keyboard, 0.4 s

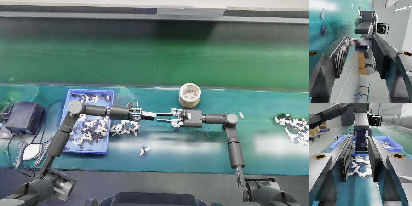R 33 1055 462, -100 0 3, 3 0 100, 20. L -5 1052 465, 98 18 -3, 18 -98 -1, 31. Camera 1193, 1 89 45, 100 -1 0

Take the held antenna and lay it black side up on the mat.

R> a4 L> r1 w1 x31
